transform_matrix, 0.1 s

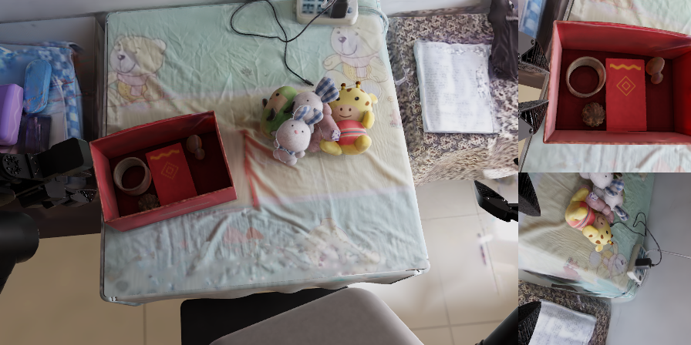R 367 -441 225, 75 32 -58, 38 -92 -2, 92. L 417 348 183, 19 -23 -95, -96 -24 -14, 30. Camera 179 25 992, 28 -2 -96, -9 -100 0
right matrix: 0.544 0.384 0.746 0.367 0.209 -0.923 0.323 -0.441 0.813 -0.020 -0.582 0.225; gripper: 0.092
left matrix: 0.194 -0.962 0.192 0.417 -0.944 -0.237 -0.230 0.348 0.267 -0.136 -0.954 0.183; gripper: 0.030

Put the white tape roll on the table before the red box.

left matrix: -0.019 -0.998 0.061 0.425 -0.995 0.013 -0.094 0.333 0.093 -0.062 -0.994 0.173
